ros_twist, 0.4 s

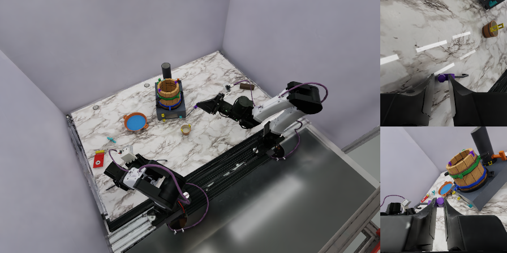R 288 -50 219, 86 48 19, 49 -65 -58, 13. L 234 292 30, 62 -60 -51, -29 -78 56, 27. Camera -183 311 940, 45 -29 -85, -54 -84 0

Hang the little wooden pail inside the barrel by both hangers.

right_twist: {linear: {x: 0.000, y: 0.000, z: 0.000}, angular: {x: 0.00, y: 0.00, z: 0.00}}
right_gripper: {position: 0.000}
left_twist: {linear: {x: 0.000, y: 0.000, z: 0.000}, angular: {x: 0.00, y: 0.00, z: 0.01}}
left_gripper: {position: 0.001}
